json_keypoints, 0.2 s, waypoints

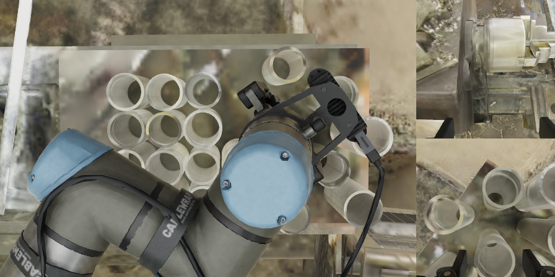R 664 -877 193, 12 -18 -98, -82 -57 0, 61. L 375 343 441, 48 -1 -88, -1 -100 0, 88. Camera 699 -793 1008, -7 2 -100, -1 -100 -2
{"right": {"points": [649.9, -856.1, 309.9, 697.6, -854.0, 192.6, 631.0, -900.8, 192.9]}, "left": {"points": [317.2, 343.9, 546.3, 374.6, 289.4, 441.2, 375.6, 396.9, 441.0]}}

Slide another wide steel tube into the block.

{"right": {"points": [649.1, -856.9, 304.8, 696.4, -854.5, 187.3, 629.7, -901.2, 187.7]}, "left": {"points": [317.3, 343.9, 546.3, 374.6, 289.4, 441.3, 375.6, 397.0, 441.0]}}
